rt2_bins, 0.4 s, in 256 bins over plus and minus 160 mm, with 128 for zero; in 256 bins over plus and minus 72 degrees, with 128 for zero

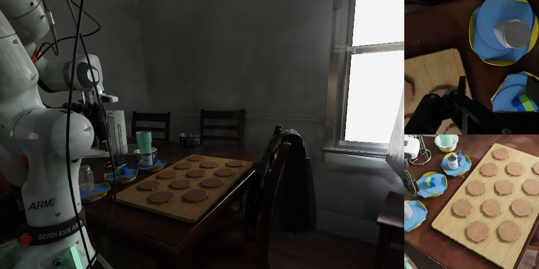R 242 323 201, -2 -3 -100, -3 100 -3, 76. Camera -123 -622 437, 69 69 -21, 70 -71 -4

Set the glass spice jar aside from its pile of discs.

0 117 143 116 128 127 129 36
